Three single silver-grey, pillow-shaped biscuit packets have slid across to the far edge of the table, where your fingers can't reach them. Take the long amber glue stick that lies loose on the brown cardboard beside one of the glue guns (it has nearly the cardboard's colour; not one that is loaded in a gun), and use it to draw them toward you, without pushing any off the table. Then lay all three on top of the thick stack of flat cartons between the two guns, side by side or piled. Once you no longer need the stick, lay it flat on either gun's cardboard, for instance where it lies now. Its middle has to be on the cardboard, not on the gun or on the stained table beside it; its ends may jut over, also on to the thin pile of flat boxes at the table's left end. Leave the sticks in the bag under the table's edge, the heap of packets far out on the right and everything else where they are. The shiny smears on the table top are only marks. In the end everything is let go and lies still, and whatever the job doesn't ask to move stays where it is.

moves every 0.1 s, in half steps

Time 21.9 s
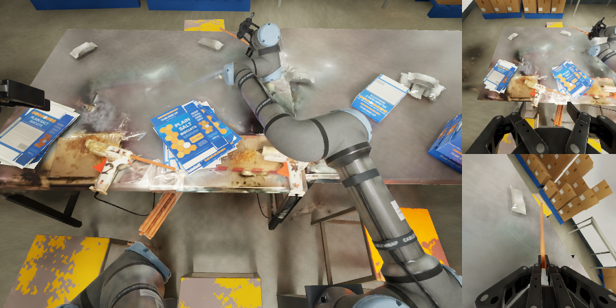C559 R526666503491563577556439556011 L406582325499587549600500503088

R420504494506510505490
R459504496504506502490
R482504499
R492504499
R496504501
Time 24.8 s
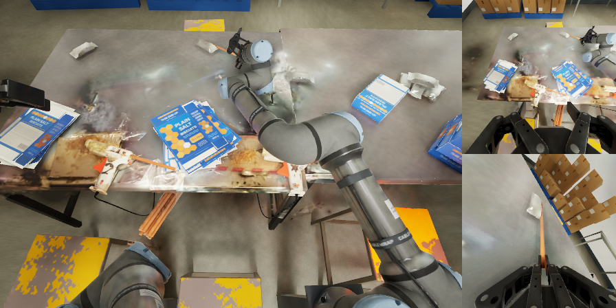C559 R513677498476561575546439564011 L406582325499587549600500503088

R461492469503448500490
R463492468503448500490
R465492464503448500490
R468492462501446502490
R471492459500446500490
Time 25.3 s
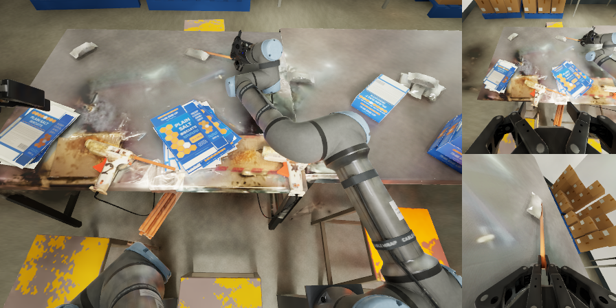C559 R507677493456561566527439574011 L406582325499587549600500503088

R474492457500446500490
R477496454500446500490
R479500453500446500490
R483500452500450500490
R486500453500454500490
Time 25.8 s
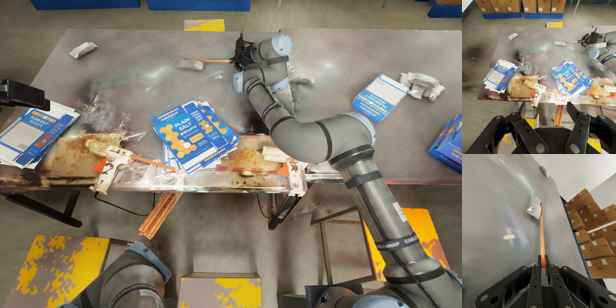C559 R503676487439561551505439579011 L406582325499587549600500503088

R491500452500462500490
R492500453501472502490
R495498451501472502490
R496494452501470502490
R498492451501470502490
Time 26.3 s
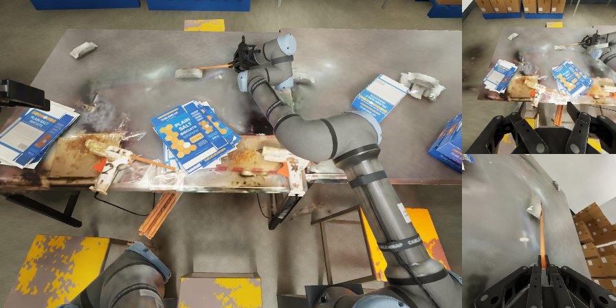C559 R502677479430561538490439578011 L406582325499587549600500503088

R501494452500470500490
R503494455500472500490
R506494458500474500490
R504472472500482500490
R502450486500488500490
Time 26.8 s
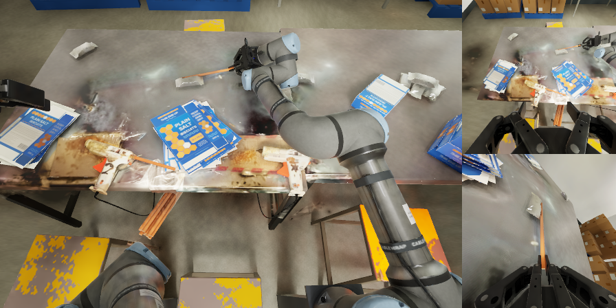C559 R502677473426561528479439576011 L406582325499587549600500503088

R501420492500494500490
R502394493
R505392484
R509398473
R508430474
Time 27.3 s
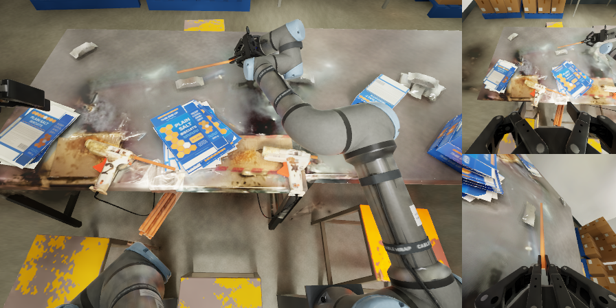C559 R503664471425561526477439576011 L406582325499587549600500503088

R507454480
R504472489
R504484495
R502488499
R500492500
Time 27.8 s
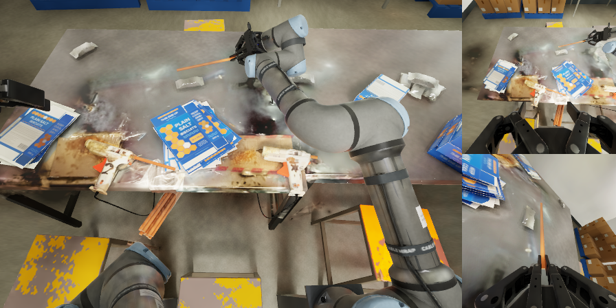C559 R503659468425561526477439576011 L406582325499587549600500503088

R500494500
R500496500
hold
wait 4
L499498506
L496494521500506500500
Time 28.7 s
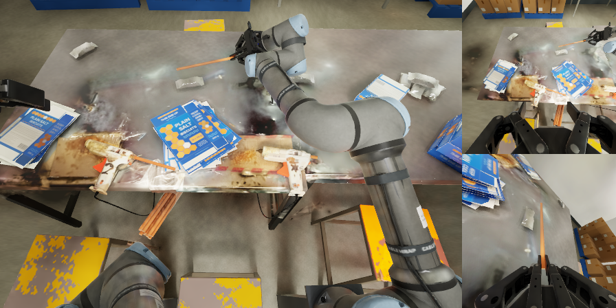C559 R503658468425561527477439576011 L406582325499587549600500503088

L490490546503514500500
L483484579506524501500
L478482613508536501500
L473482649508546501500
L475490684511554501500
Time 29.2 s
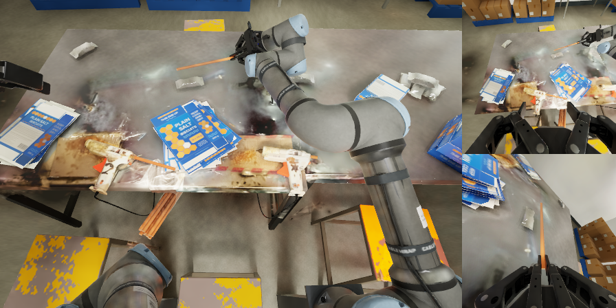C559 R503658468425561527477439576011 L404580338506586551599500489088

L477502717514562502500
L485520746516568501500
L496544770518572501500
L501542714516556501500
L515564726517560499500
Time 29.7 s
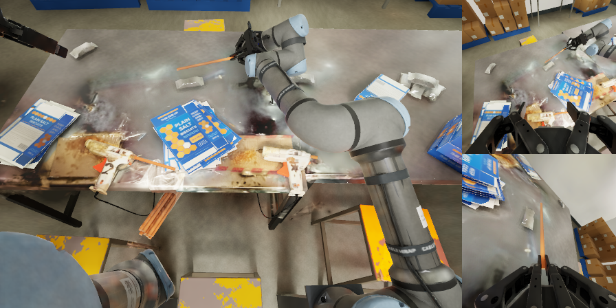C559 R503659468425561527477439576011 L401583372523582553590503457087

L532590738520562500500
L529576689516550501500
L547604711518556501500
L568632723520560500500
L558612677517548499500
